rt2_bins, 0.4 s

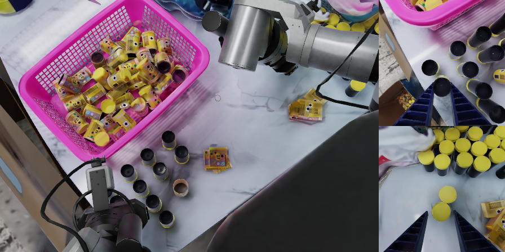R 383 -410 49, 0 -58 -82, -100 0 0, 47. L 334 78 49, 46 -21 -86, -43 -90 0, 28. Camera 143 43 899, 26 -20 -94, -61 -79 0

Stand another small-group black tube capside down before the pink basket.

0 128 125 119 128 128 128 208 128 128 120 127 128 128 154
